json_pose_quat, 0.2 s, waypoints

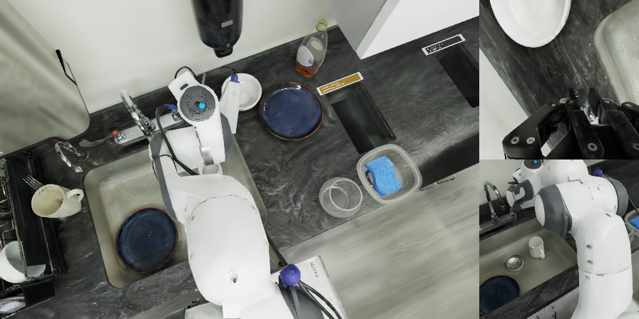R 776 -144 99, 45 -4 -89, -78 46 -41, 24. Camera 359 -116 884, 26 -10 -96, -36 -93 0
{"arm": {"position": [0.776, -0.144, 0.099], "rotation": [0.186, -0.500, 0.835, -0.136], "gripper": 0.024}}

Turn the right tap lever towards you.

{"arm": {"position": [0.761, -0.131, 0.098], "rotation": [0.190, -0.398, 0.893, -0.091], "gripper": 0.023}}
